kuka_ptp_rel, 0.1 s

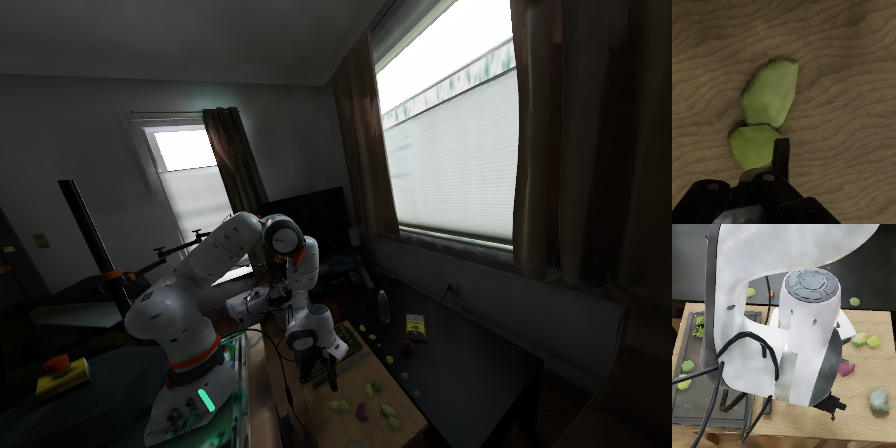R joints -3 58 4 -137 11 196 7, 373 -7 95, -1 0 -100, 31 95 -1, 60. Camera 255 -620 885, 37 90 -22, 89 -41 -18

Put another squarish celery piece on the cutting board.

PTP_REL {A1 -1.62, A2 2.32, A3 -0.23, A4 2.16, A5 -0.68, A6 0.17, A7 -0.37}
GRIP(59.4)
